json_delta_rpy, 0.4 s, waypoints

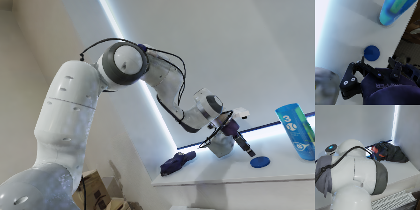R 672 -66 65, 13 -21 -97, -83 -56 1, 87. Camera 35 -463 410, 60 80 3, 72 -52 -45

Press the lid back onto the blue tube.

{"arm": {"position": {"x": 9.5, "y": 3.0, "z": -5.9}, "rotation": {"roll": 5.2, "pitch": 2.9, "yaw": 1.4}}}
